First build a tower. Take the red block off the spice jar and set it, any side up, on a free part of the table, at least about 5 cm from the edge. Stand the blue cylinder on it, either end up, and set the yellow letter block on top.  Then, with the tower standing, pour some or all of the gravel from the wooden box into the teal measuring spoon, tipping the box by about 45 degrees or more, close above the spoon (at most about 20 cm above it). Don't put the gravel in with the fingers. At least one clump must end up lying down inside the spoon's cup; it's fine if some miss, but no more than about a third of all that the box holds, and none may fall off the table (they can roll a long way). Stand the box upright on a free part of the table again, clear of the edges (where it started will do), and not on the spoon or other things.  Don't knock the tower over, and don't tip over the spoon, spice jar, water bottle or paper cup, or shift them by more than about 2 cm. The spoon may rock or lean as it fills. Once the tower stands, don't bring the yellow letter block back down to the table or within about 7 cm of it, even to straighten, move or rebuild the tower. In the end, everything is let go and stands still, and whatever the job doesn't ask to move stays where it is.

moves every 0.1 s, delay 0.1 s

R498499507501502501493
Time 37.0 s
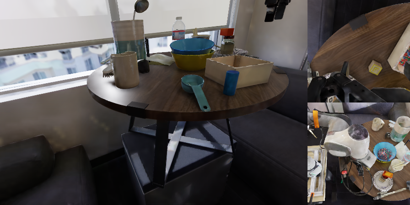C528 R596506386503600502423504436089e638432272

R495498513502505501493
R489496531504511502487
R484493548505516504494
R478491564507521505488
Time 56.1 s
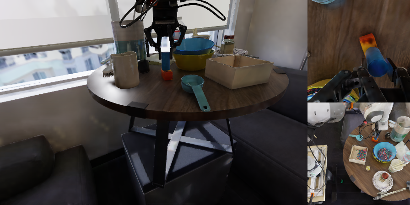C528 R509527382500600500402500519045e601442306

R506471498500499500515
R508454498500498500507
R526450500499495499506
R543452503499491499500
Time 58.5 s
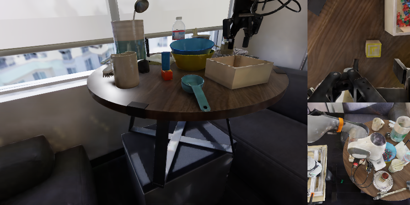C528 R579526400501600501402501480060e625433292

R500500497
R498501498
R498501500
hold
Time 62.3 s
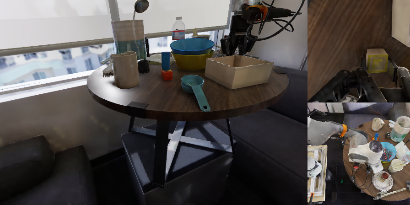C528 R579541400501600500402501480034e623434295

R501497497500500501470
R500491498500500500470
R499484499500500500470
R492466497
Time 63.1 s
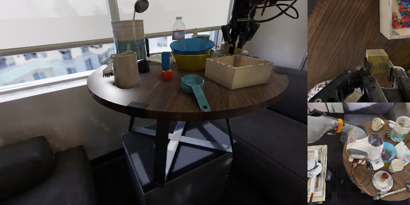C528 R574523398498600502402499481030e625433290

R451432486498499498490
R439454484497499498490
R430472483497500497490
R421489482496500497490
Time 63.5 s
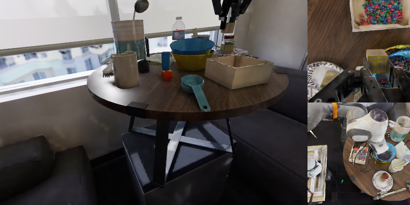C528 R558505392497600504402498480030e624433289

R415499483496500497490
R413505485496500496490
R413507486496500496490
R417512487496501496490
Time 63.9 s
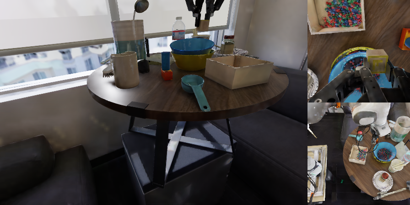C528 R536504386497600504402497479030e618434293

R422516489497501496490
R440523494497501496490
R456528499498500495490
R476527505499500495490
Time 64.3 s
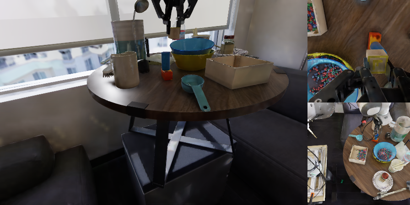C528 R514509380496600501402496480030e608438300

R487524508500500495490
R493516510501500496490
R495510509502500497490
R496506508502500497490
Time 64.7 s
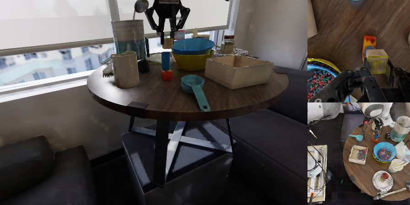C528 R510515380498600498402497480030e604440303

R496505508502500497490
R496505508502500497490
R496505508502500497490
R496505508502500497490
R496505508502500497490
R496504506
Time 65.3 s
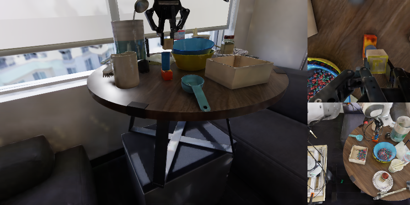C528 R510516380498600499402498480030e604440303

R496503504
R497501501
hold
R502498499
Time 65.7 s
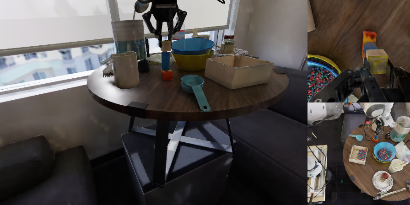C528 R509517382500600501402500480030e602441305

R503498498
R504499498
R504499497
R504499498
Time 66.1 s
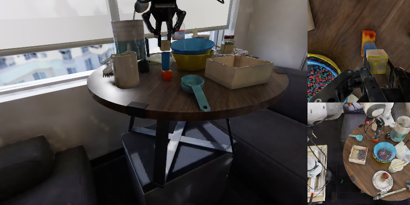C528 R509517382500600501402500480030e602442305

R503499498
R502499499
R502499499
R502499499
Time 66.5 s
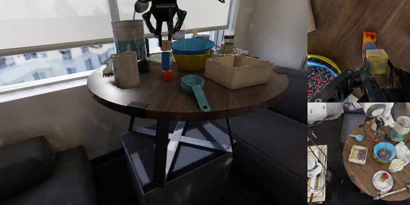C528 R509517382500600500402500480030e602441305

R502499499
hold
hold
hold
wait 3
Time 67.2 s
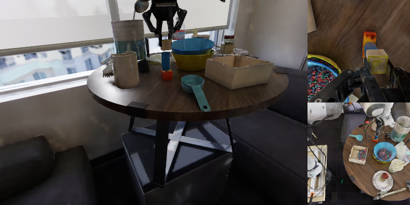C528 R509516382500600500402500480030e602441305

hold
R500502503
R499503506
R498503506
R498503505
R497506504
R497509504
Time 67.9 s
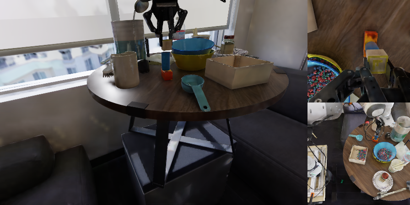C528 R510516382500600500402500481030e602441305

R497509504
R496508504
R495506505500499501522
R495504506501499501522
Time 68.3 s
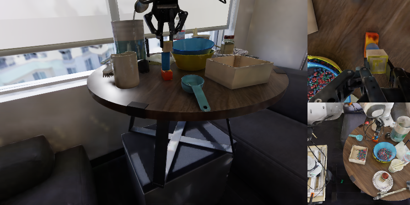C528 R510518382501600500402501481030e602441305

R495498505501499501522
R495490505501499501516
R498473500502499502505
R501457495504499502500
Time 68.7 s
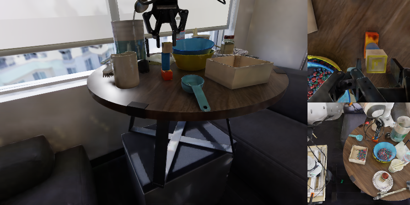C528 R509517382500600500402500481052e603441304

R508441483506498502500
R516430471508498501500
R521424461510498501500
R525424455511498501500
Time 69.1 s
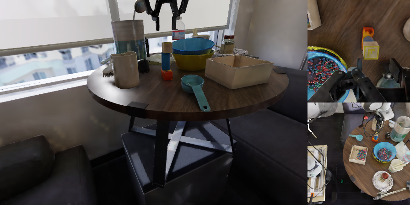C528 R510499379497600508402498479050e608438298

R530431452511499501500
R534438452511499501500
R542459455511500501500
R548477458511500501500
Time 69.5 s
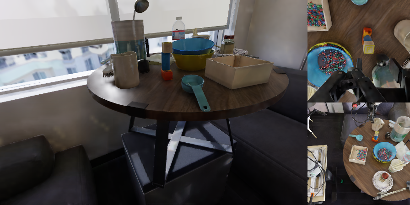C528 R516480369494598518403498476050e617434287

R552511467511500501500
R552536475512499502500
R549559484513499503500
R548572489513499503500
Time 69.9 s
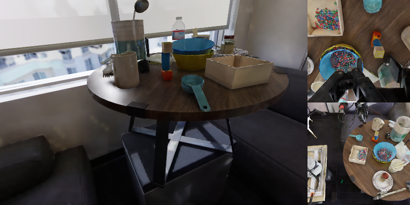C528 R530482360493595529403500475050e632432272

R547577492513499504500
R546577493514499505500
R544571494513499505500
R543565494513499505500
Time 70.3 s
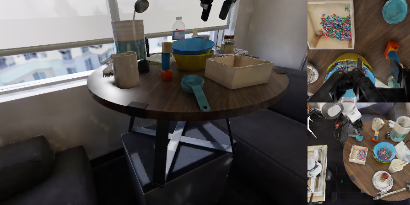C528 R541506359490591539404501473050e643435261

R535549495511500505500
R527534496509500504500
R516516497506500503500
R508503499504501503500
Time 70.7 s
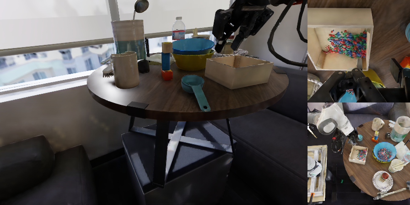C528 R550521357488588546404501472050e648437255

R503496500503501502500
R501494502503501502500
R501495502503501502500
R501496502503501502500
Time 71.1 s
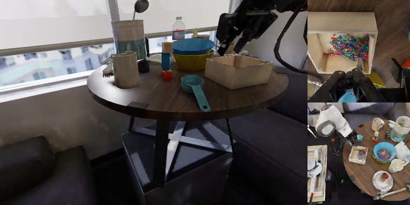C528 R550521357487588546404500472050e649438253

R501497501
R501498500
hold
hold
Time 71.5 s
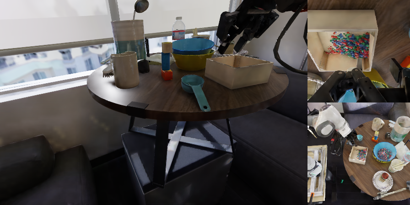C528 R551520357486586548404500473050e649439252

hold
hold
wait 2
R497511507
R495523514
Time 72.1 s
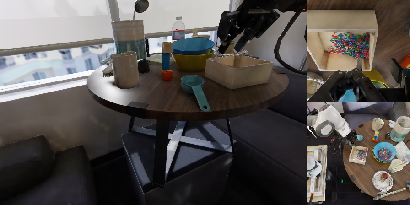C528 R551520358486586549404500473050e648438252

R494533519
R492539521
R491534518
R491527514
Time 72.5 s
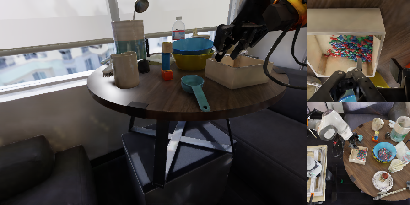C528 R550527362486585550404500473050e644437255

R492517509498500499482
R493508506499500499482
R494503505499500500477
R494500505499500500487
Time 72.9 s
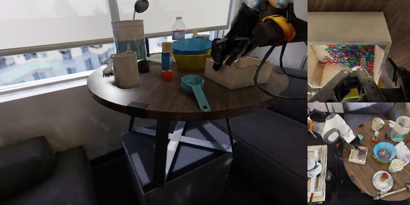C528 R550533364486586549404500473030e639435259

R495500505499500500487
R495500505499500500493
R495501505499500500476
R496501505499500500483
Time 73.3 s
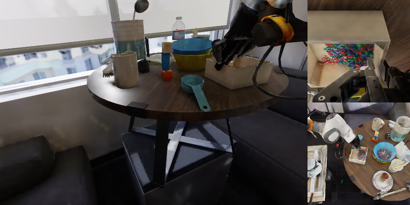C528 R549533364486586549404500473015e639434260

R497501504499500500485
R498501503499500499494
R498495502499500500494
R499488501499500500494
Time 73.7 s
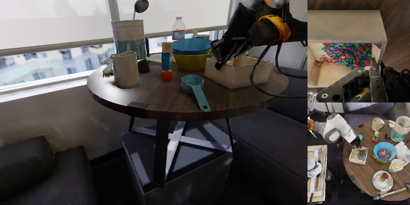C528 R548533365486586548404499473006e638434261

R496474498498501504494
R493460495496501507494
R487450488492501514494
R483443482489500519494
